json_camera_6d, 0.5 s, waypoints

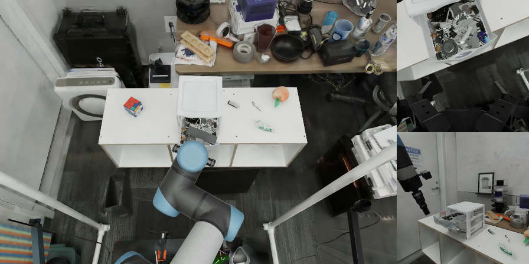R -15 82 963, -1 9 100, 93 37 -2, 85. Camera 1116, -1 -45 -89
{"arm": {"position": [-0.015, 0.082, 0.963], "rotation": [0.374, -0.924, 0.082, 0.927, 0.373, -0.025], "gripper": 0.085}}

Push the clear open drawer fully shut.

{"arm": {"position": [0.002, 0.093, 1.021], "rotation": [0.103, -0.979, -0.175, 0.995, 0.104, 0.003], "gripper": 0.085}}
